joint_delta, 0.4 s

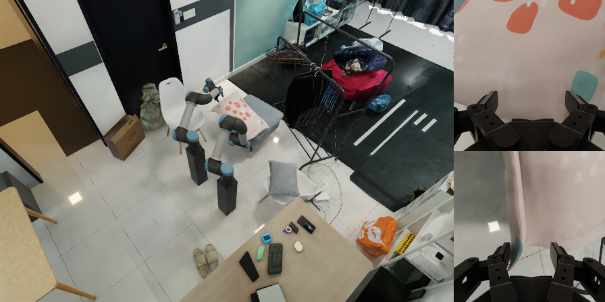R joints -155 -40 114 -192 -99 -56, 538 101 490, 48 5 -87, 86 -21 47, 50. L joints -149 -22 46 -111 -123 -250, 723 683 552, 25 -49 -84, -96 -25 -14, 85. Camera -817 -1176 2728, 39 45 -80, 75 -66 0

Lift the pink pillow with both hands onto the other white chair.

R460497517478536432463 L500500500500500500499
